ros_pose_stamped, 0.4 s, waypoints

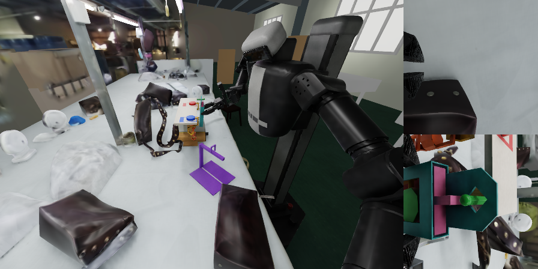R 307 -333 240, 89 -14 -43, -15 -99 0, 79. L 360 573 89, 26 -59 -77, -42 -78 46, 12. Camera 482 658 662, -15 -84 -52, -98 18 -1
right_pose: {position: {x: 0.3073, y: -0.3326, z: 0.2396}, orientation: {x: 0.843, y: -0.066, z: 0.532, w: 0.040}}
right_gripper: {position: 0.0795}
left_pose: {position: {x: 0.3603, y: 0.5735, z: 0.0894}, orientation: {x: 0.925, y: -0.168, z: 0.193, w: 0.283}}
left_gripper: {position: 0.0117}

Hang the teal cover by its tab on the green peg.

right_pose: {position: {x: 0.3109, y: -0.3335, z: 0.2366}, orientation: {x: 0.843, y: -0.067, z: 0.532, w: 0.041}}
right_gripper: {position: 0.0390}
left_pose: {position: {x: 0.3604, y: 0.5732, z: 0.0894}, orientation: {x: 0.925, y: -0.168, z: 0.192, w: 0.282}}
left_gripper: {position: 0.0106}
